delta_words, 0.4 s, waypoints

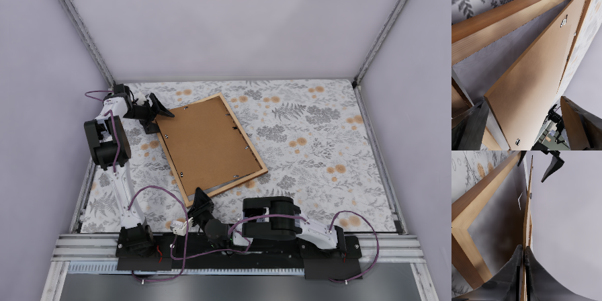R -119 895 334, -61 5 79, 9 -99 13, 3. L -263 904 644, 70 64 32, 57 -77 29, 83. Camera 959, -2 87 49, 100 2 0

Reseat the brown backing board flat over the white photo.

R right 0 close 3 L right 6 down 5 near 12 tipleft 1 open 1
